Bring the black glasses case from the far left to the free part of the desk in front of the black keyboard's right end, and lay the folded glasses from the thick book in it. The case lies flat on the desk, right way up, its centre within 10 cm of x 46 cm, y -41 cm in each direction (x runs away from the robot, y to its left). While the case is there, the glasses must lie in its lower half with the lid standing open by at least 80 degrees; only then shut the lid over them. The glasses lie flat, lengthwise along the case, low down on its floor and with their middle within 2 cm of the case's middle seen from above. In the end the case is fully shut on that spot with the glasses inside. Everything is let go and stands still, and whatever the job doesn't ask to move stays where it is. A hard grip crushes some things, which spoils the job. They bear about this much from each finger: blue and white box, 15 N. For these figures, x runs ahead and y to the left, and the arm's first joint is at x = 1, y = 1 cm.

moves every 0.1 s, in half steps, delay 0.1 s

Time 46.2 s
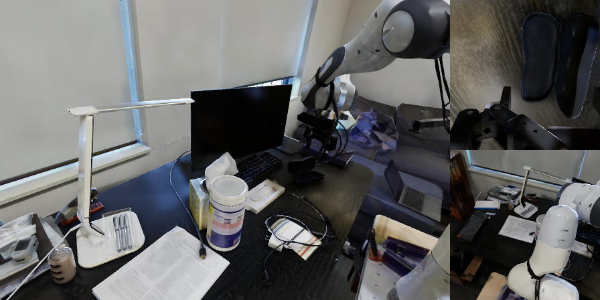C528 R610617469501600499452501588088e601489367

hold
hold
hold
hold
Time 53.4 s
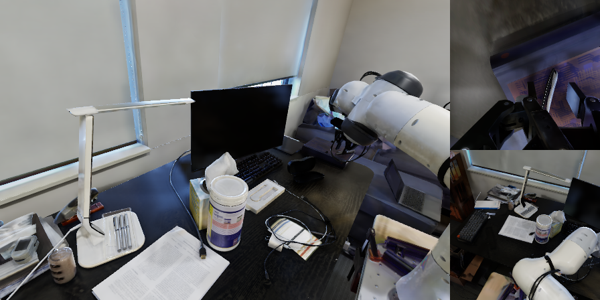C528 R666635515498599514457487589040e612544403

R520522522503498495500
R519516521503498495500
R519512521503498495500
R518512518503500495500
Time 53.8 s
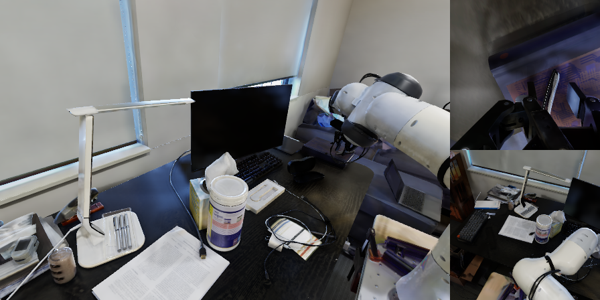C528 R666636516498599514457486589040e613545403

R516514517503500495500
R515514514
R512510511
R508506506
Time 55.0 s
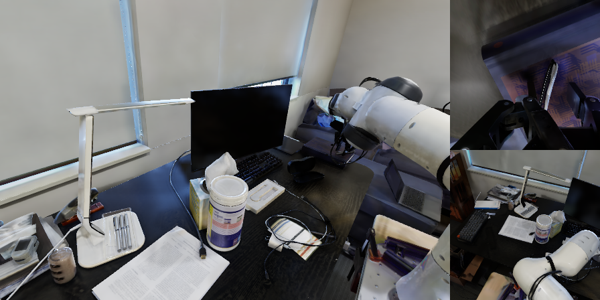C528 R669638519500599516456486589040e615548404

R498500495
R498500495
R498500495
R498500495
R498500495
R497500496
R497498496
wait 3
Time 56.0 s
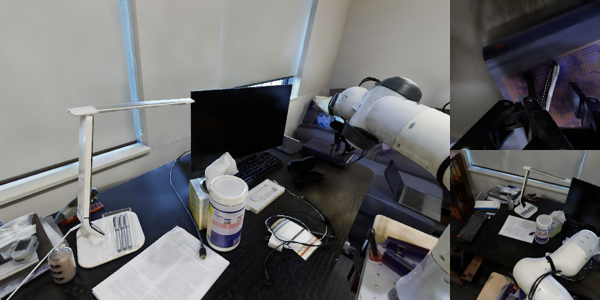C528 R669638518500599515456486589040e614548404

hold
hold
R498498499499500502460
R498498499499500502460
R500498500500500500462
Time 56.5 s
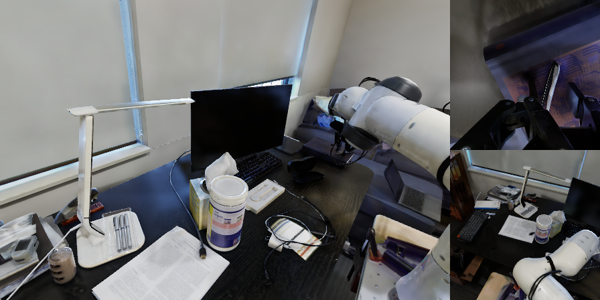C528 R669638518500599515456487589032e614548403

R499498502502500501473
R499498502502500501483
R499500502500500500485
R500500500500498500485
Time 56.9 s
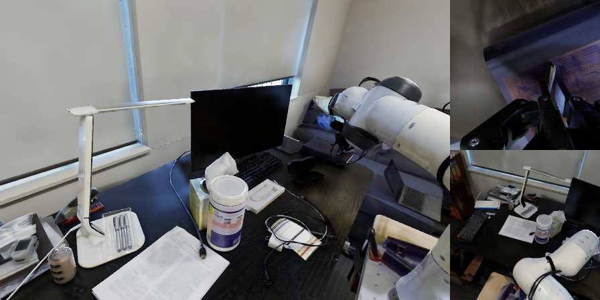C528 R668638518500599515457486589015e614547403

R500500500500498500485
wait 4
R500468500
R500436500
R488412485
R474398467
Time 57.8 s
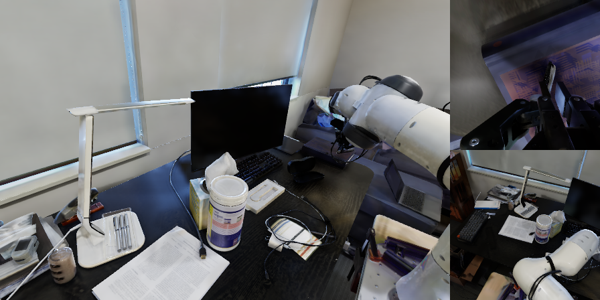C528 R668634519500599516456485589015e613545403

R453422443498502499490
R437450425
R430476413495504497490
R432490408496504496490
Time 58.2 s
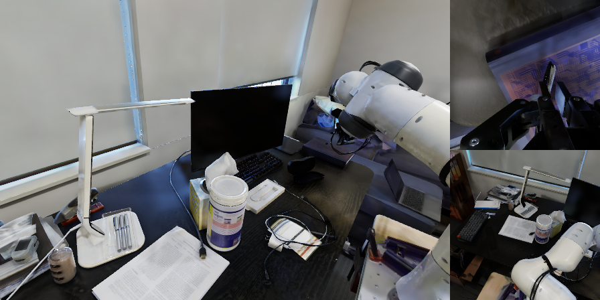C528 R661622514498598517456484588015e605537399

R439492408496504494490
R446488412498504495490
R447484415501504494490
R447480419503504495490
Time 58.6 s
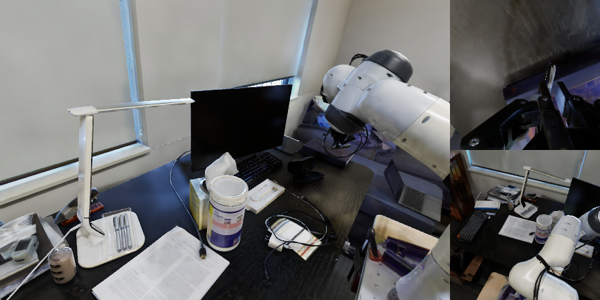C528 R649622502498599514457486589015e591531392

R446478421504504496490
R444476425504504496490
R446474426504504496490
R446474430504504496490
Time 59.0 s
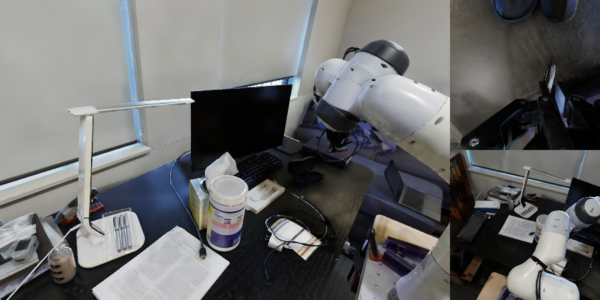C528 R639622491499599513458488590015e580527382

R446472430506504496490
R445472432506506496490
R444470434505508498490
R442470437507508499490
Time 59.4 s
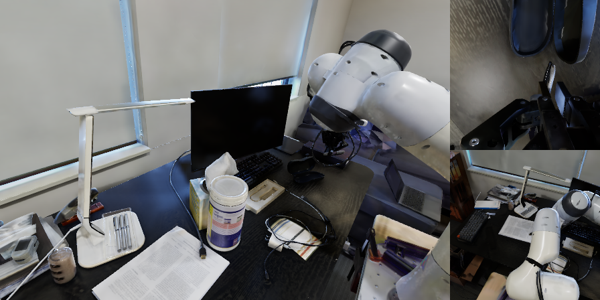C528 R629621479500599512457489590015e571522372

R443468440507508499490
R443468440508508497490
R441470443508510497490
R439474447508510497490
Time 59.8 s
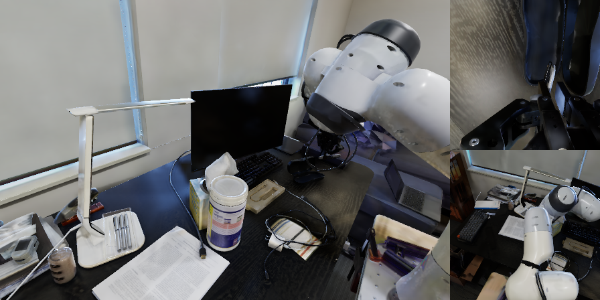C528 R620620469499599512457489590015e565519361

R444476456508510497490
R459476470510508498490
R470486494510508498490
R478494513509508500490
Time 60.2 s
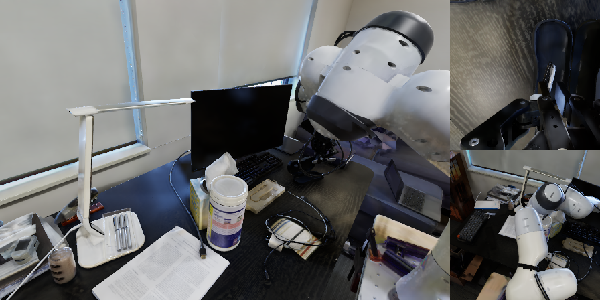C528 R609620459501599511458490590015e560517349

R482500527511508501490
R486502533511508501490
R486502536510508498490
R487500538510508498490
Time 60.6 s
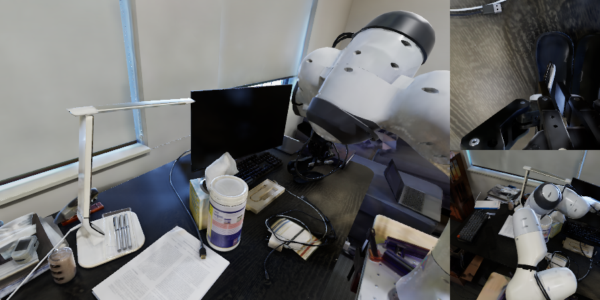C528 R606623457500599511459490591015e559518347

R488498541510506498490
R487496543510506498490
R489496544510506498490
R494494544510508498490
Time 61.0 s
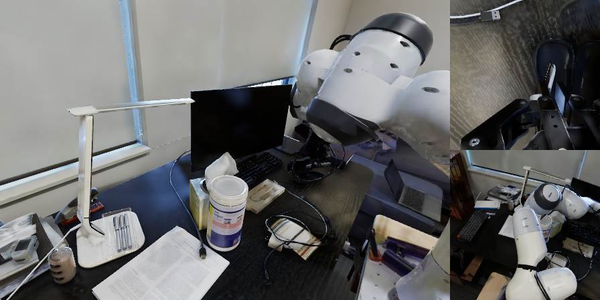C528 R604625457500599511459490591015e559518346

R498492544511508496490
R502490544511506496490
R505488543511506496490
R505486543511506496490
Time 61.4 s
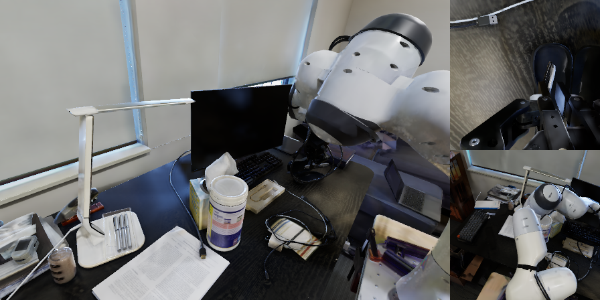C528 R602626457500599511460490591015e559518346

R505486543511506496490
R506486541511506496490
R504490536508506497490
R503494524505504498490
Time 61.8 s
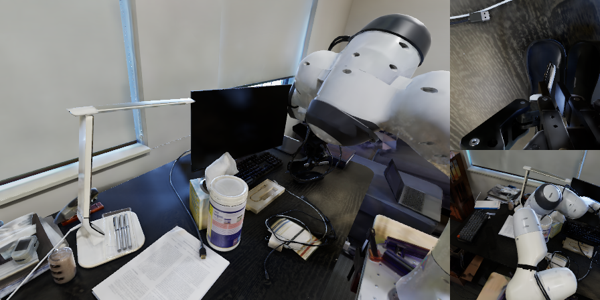C528 R602625460500599514461487591015e559519347

R503498513
R503500504
hold
hold
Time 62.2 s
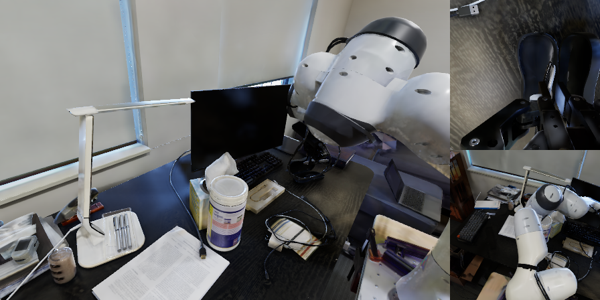C528 R603624463501599516462486591015e559520348

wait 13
R496528503
R495556506
R496558507
R503566513
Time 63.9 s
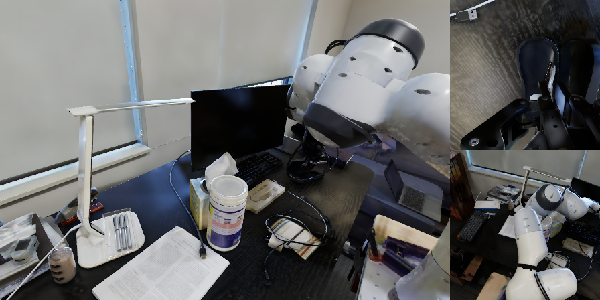C528 R601627462500599516463485592015e559520348

R505564521
R505560525
R507546526
R508542524
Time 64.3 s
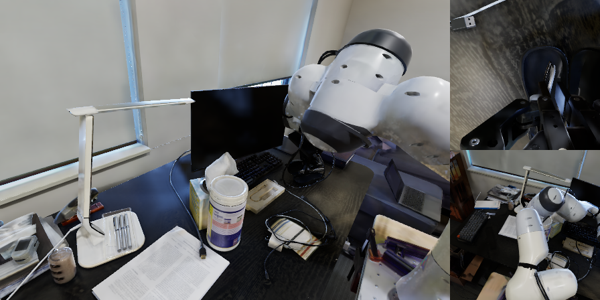C528 R601636462500599516464486592015e558524351

R507536522
R508536520
R509530518
R509528518
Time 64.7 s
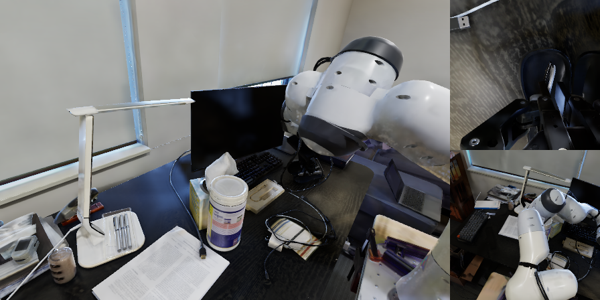C528 R601639463501599516464486592015e558526352

R509526518
R507528517
R507530517
R507530517
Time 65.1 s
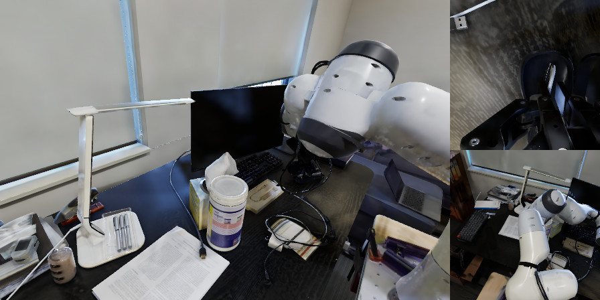C528 R601642463501599516464486592015e558528353

R510524516
R510520516
R510514516
R508512515
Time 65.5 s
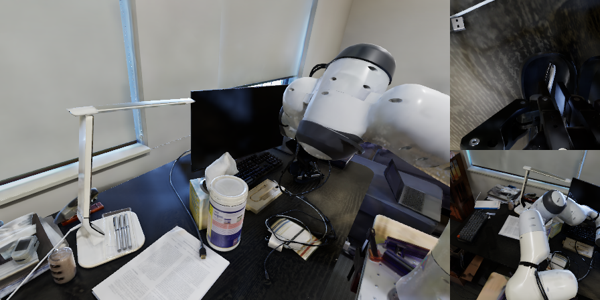C528 R600644463501599516463486592015e558529354

R508512515
R509512513
R509512513
R507510508
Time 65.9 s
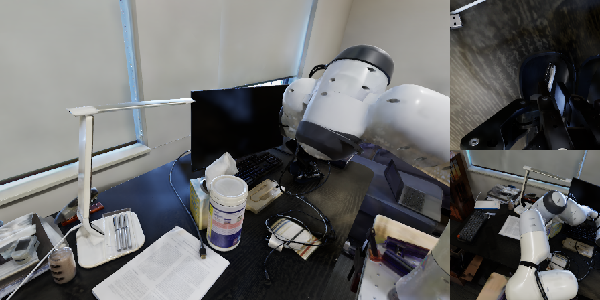C528 R601645464501599516463486592015e558530355

R504506506
hold
hold
R497498496
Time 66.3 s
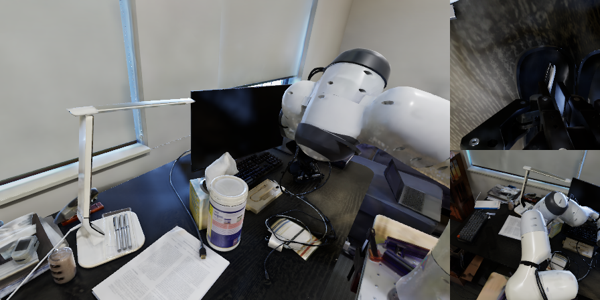C528 R602646465501599516462486591015e558531356

R497496496
R498496495
R498496495
R498496495
R498496495
R498498495
R500498496
R500496496
R502496496
R502496496
R501496498
hold
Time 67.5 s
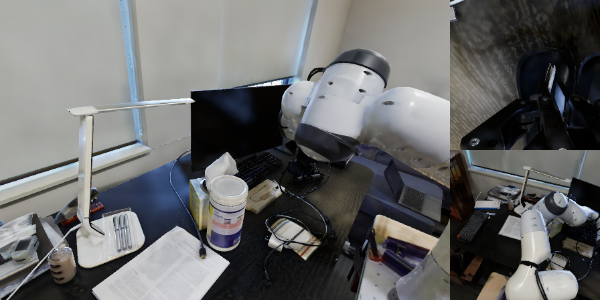C528 R602646465501599516462486591014e558531356

hold
hold
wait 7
R501502498500500500514
R501502498500500500511
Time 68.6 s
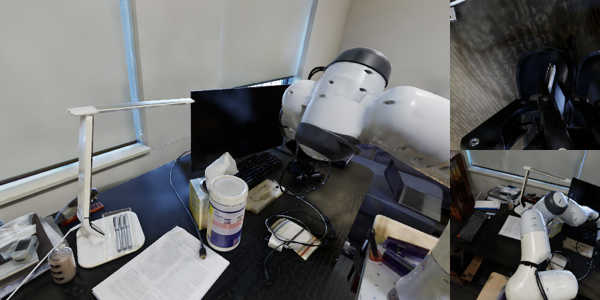C528 R602645465501599516462486591014e558531356

R501502498500500500511
hold
hold
hold
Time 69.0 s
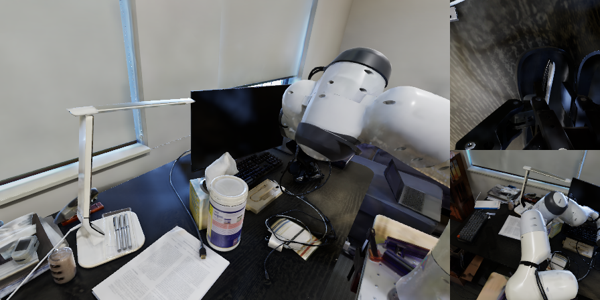C528 R602645465501599516462486591026e558530356

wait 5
R499482502
R499464502
R499438502
R501416498
R505394503491498500540
R511380510484494501540
